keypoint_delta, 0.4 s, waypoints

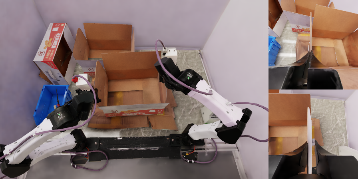R 180 645 474, 5 54 84, 99 -11 1, 21. L -169 670 388, 4 29 96, 97 -23 3, 2. Camera 943, 3 86 50, 100 -4 0

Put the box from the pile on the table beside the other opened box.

R527506495495480508454491508 L500500500496501500505499500
